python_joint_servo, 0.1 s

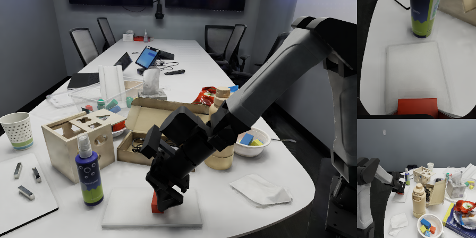R joints 32 111 58 5 -1 0, 369 231 34, 55 35 -76, 53 -85 -1, 57. Camera 111 554 458, 51 -74 -44, -82 -58 3
arm.servo_j([0.555, 1.943, 1.005, 0.080, -0.011, 0.006])
arm.gripper.move(0.057)

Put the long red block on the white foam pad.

arm.servo_j([0.560, 1.962, 1.006, 0.086, -0.007, 0.008])
arm.gripper.move(0.051)
